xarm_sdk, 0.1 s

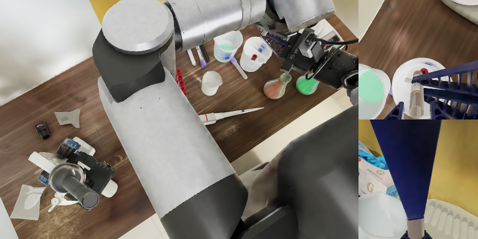R 350 -166 150, 89 45 -10, 45 -82 36, 10. L 345 -153 190, 25 -36 -90, -83 -56 0, 24. Camera 109 235 759, 23 -13 -97, -48 -88 0
right.set_servo_cartesian([349.5, -166.2, 150.2, 104.9, -68.3, 103.1])
right.set_gripper_position(85)
left.set_servo_cartesian([344.6, -153.1, 189.5, 179.9, -25.9, -55.6])
left.set_gripper_position(200)

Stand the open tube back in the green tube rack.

right.set_servo_cartesian([349.4, -166.2, 150.1, 105.0, -68.3, 103.0])
right.set_gripper_position(0)
left.set_servo_cartesian([344.4, -153.3, 189.5, 179.9, -25.9, -55.6])
left.set_gripper_position(178)
